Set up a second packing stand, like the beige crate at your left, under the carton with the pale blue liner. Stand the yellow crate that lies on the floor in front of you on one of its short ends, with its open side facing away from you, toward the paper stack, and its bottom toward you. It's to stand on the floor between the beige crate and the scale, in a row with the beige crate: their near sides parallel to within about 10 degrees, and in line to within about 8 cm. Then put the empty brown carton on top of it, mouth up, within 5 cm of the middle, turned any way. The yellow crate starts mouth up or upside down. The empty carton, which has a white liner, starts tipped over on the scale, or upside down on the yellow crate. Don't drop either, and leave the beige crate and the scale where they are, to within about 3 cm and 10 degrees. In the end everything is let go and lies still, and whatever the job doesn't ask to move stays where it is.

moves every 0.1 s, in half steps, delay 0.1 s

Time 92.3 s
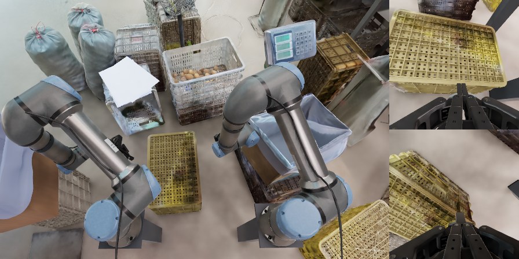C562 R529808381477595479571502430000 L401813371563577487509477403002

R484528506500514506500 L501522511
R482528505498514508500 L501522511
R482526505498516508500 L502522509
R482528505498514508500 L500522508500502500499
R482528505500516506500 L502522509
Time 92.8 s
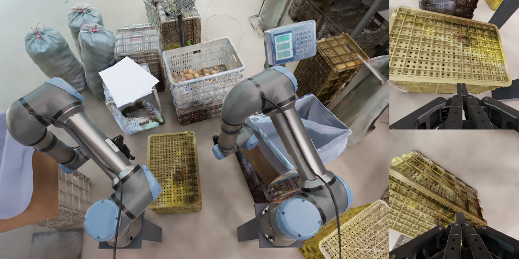C562 R525814383470593481563505422000 L401818373563577487509477403002

R481528507500514506500 L501522511
R484524506498514506500 L502520507
R484524506498512506500 L500520508
R484524504500514506500 L502520507
R482528505500516508500 L502522509
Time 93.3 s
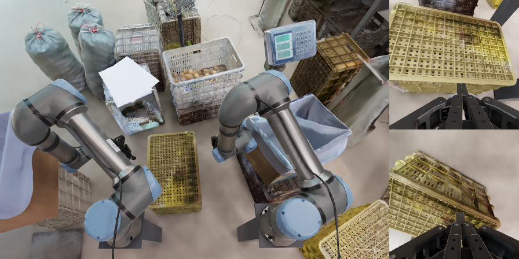C562 R521819384463592484554507416000 L402822374563577487508477403002

R480528505500516508500 L502522509
R479528507498516508500 L499524510
R486520504500512506500 L500518508
R486520504500512506500 L500518506
R484522504500512508500 L502520507
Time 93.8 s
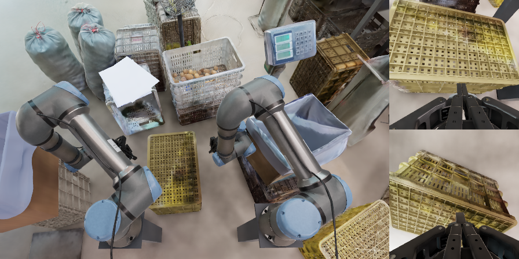C562 R516825386456589489543510410000 L402827376563577487508477403002

R482528505500516508500 L502526509
R480528505499516510500 L501524511
R482528505500516508500 L502524509
R487520502498510506500 L500516506
R487520502500510506500 L501518504
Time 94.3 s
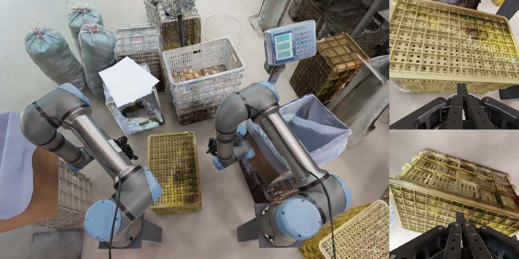C562 R512830387450586495532513406000 L402832378563577487508477403002

R486522504500510506500 L500520506
R482530505502514509500 L502528509
R482528505500514508500 L502526509
R482526503500514508500 L502524509498500499499
R487522502500512508500 L500520506
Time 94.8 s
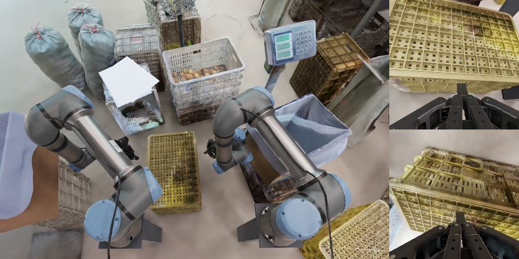C562 R509835388444583500522515404000 L402836379563577487508477403002

R491522502500508506500 L501520504
R494522500501506504500 L502518501
R493520502499504502500 L501518502
R494520500499506502500 L501516502
R496518501501504502500 L499516502
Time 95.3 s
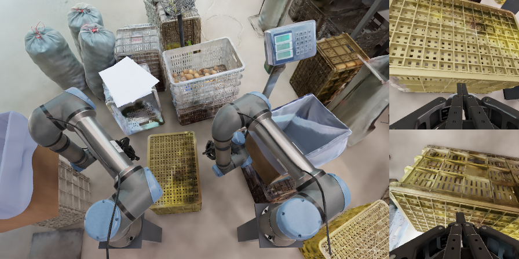C562 R506839389441581504516516402000 L402840380563576486508476403002

R496518499501504504500 L501514502
R498514499 L499514502
R496514501499504502500 L501512502
R498512499 L499512502
R498512501499504502500 L499510502
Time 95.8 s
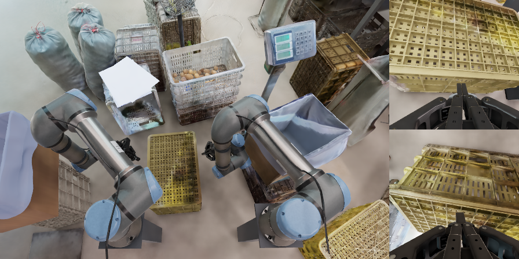C562 R505843389440579506513516402000 L402843381563576486508476403002

R498510499 L499508502
R498510499 L502508501
R501508498500502500500 L501508502
R500508500 L502508501
R500508500501502502500 L500506500
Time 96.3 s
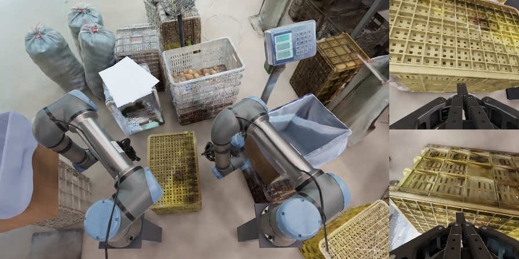C562 R505844390439579506511516402000 L402845381563576486508476403002

R498508499 L500506500
R499508498 L499506502
R500506500500502500500 L499506502
R500508500 L499506502
R498506499 L500506500
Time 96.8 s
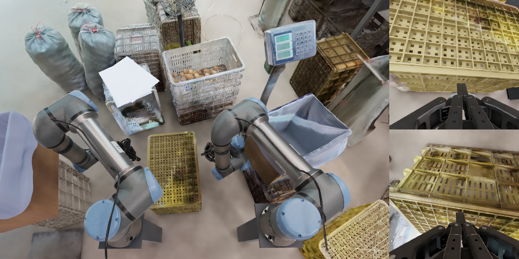C562 R504846390438578508510517402000 L402846381563576486508476403002

R498508499500502500500 L500506500
R498508499 L502506501
R500508500 L499506502
R501506498499502502500 L499504502
R501504498 L500502500
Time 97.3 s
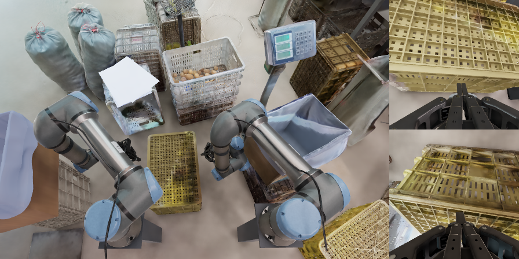C562 R504847390438578509508517402000 L402847381563576486508476403002

hold
hold
hold
R502510501 L502510501502500501499
R501518502 L501518502
R499524502 L501524504
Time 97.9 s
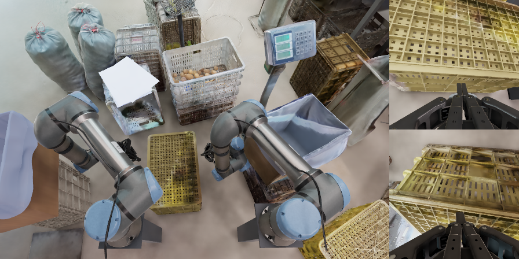C562 R504848390438578509507517402000 L403848381563577486508476403002

R499522502 L498522506504502501499
R499522502502500501500 L501522504
R499522504 L501522504
R499524504 L500522506502500499499
R499522504 L500522506504500499499
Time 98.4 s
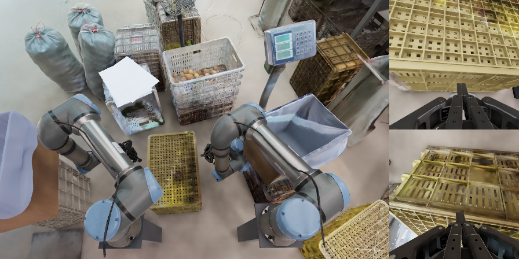C562 R504853391437577510507518402000 L403853382562577487507478403002

R499524502 L501522504
R501522502502500501500 L501522504504500501499
R501520502 L499518504
R501518502 L501518504504500501499
R499520504 L499520504
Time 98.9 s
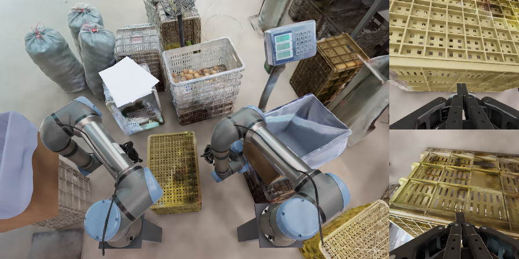C562 R504857391437577510507519402000 L403858383563577489507481402002

R499524502 L501522504504500499499
R499524502 L499522504
R501522502502500501500 L501522504504500499499
R499522504 L498522506
R501524504 L501522504
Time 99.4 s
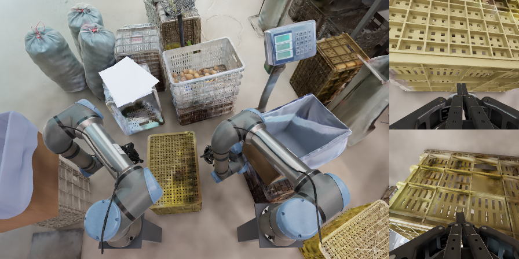C562 R503862392437577510507519402000 L403862384563577491507483402002

R499524504 L499522504504500501499
R499524502 L501522502
R499522502502500501500 L500522506
R499518502 L498520506502500501499
R499520502 L501520504
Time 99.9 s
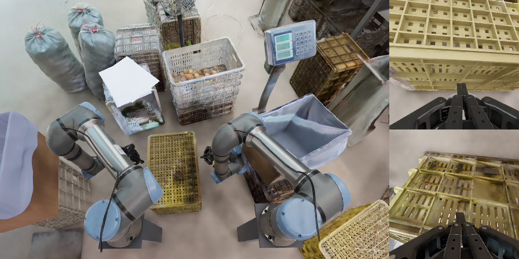C562 R503867393437577511507520402000 L403867385562578493507485401002

R499520502 L501520502504500499499
R499524502 L501522504
R499522502 L501522504
R499522502502500501500 L499522504502500501499
R501522502 L501522504504500501499
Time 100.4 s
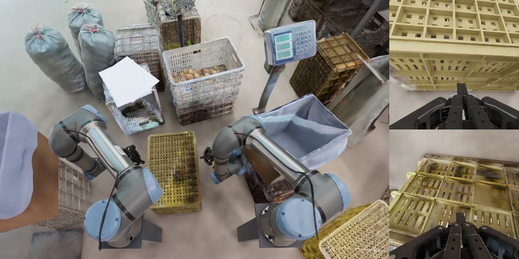C562 R503872394437576512507521402000 L404872385563578495507487401002

R501524502 L501522504
R499524504 L501522504
R499524502 L501522504502500499499
R499522502 L501522504
R500520500502498499500 L501520504504500499499
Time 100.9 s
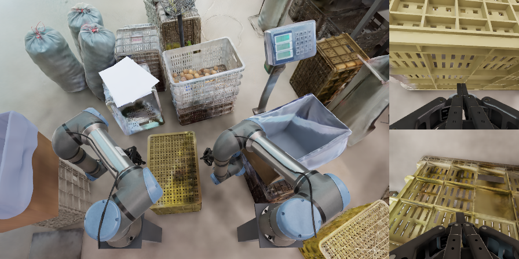C562 R503877394436576512507522403000 L404877386563578496507489401002

R499520502 L499518502
R499520502 L501520502
R499522502 L499522504502500501499
R499522502 L501522504
R499524502 L501522504504500501499
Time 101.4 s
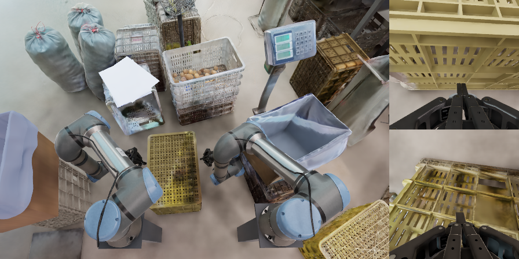C562 R503881395437576513508523403000 L404881387563578498508491401002

R499524502 L501522504
R499524502501500502500 L501522502
R499522502 L501522504502500499499
R499522502 L501522504
R499522502 L501522504504500499499
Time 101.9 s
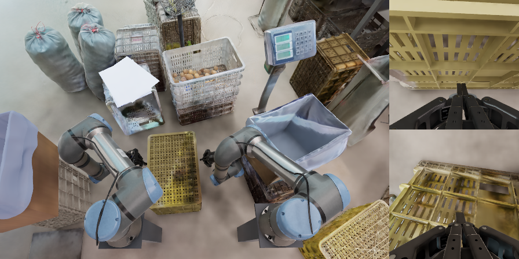C562 R502886396436576513508524403000 L405886388563578499508493401002

R499520502 L499518502
R500520500 L501520502
R500520500 L499520504
R499522502 L501522504502500501499
R499522502502500501500 L501522502
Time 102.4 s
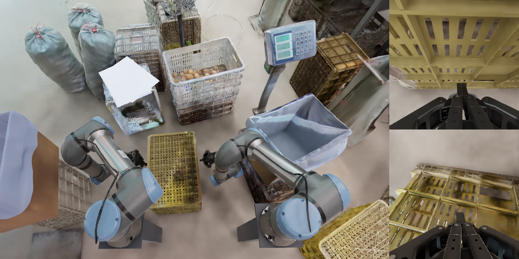C562 R502891396436576513508524403000 L405891388563578501508495400002

R499522502 L503522503504500501499
R500524500 L501522502
R498524501 L501522502
R498524499 L501522504502500499499
R498522501 L501522504
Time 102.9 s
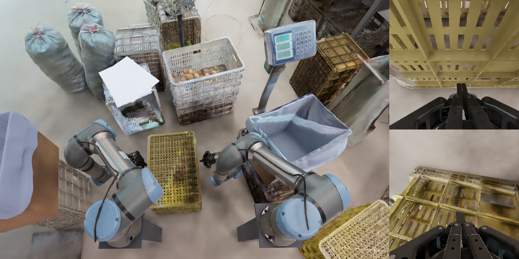C562 R502896397436575514508524403000 L405896389562578502508497400002

R498522501 L501522504
R499520502 L499520502502500501499
R500520500 L502520501
R498520499502500501500 L502520501
R498522499 L501522502
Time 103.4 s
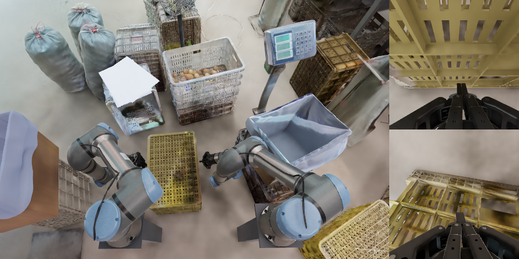C562 R502900397436575514508525403000 L406901389563578503508498400002

R498524499 L501522502
R498524499 L503522503502500501499
R498524499 L501522502
R498522499 L503522503
R498522499 L501520502
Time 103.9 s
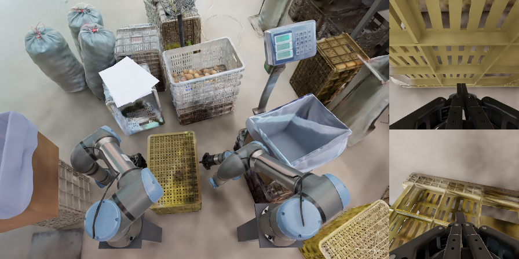C562 R501905397435575515508525404000 L406905390562578504508499400002

R498520499 L504518501
R498518499 L502516501
R498516499 L501516502502500501499
R498514499 L501514502
R499510498 L501510502
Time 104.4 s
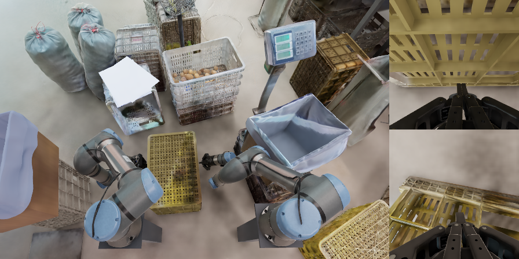C562 R501909398435575515508525404000 L406909390562578505508500400002

R496506499 L502504501
R494502498 L506500500
R492500500 L508500500
R492500498 L508500502
R494500500 L503500503
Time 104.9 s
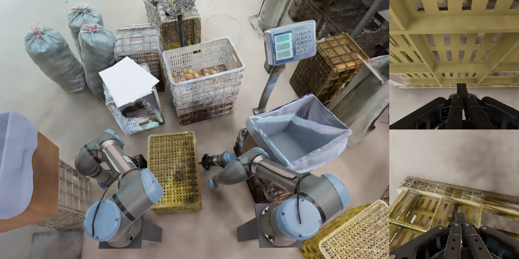C562 R500910397436575514508525404000 L407910390562578505508500400002

R496500501 L501500502
R498500499 L502500501
R497500497 L502500501
L504500501
R496498501 L504500499
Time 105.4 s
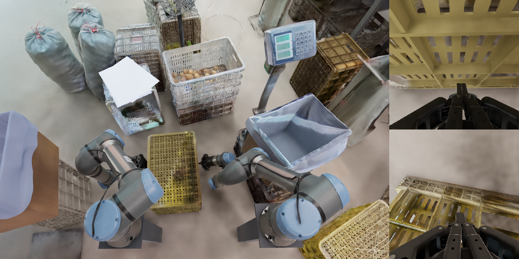C562 R499910397436575514508525404000 L408910390562578505508500400002

R498500501 L504500499
R495500503
R495500503 L504500501
R496500499
L504500499
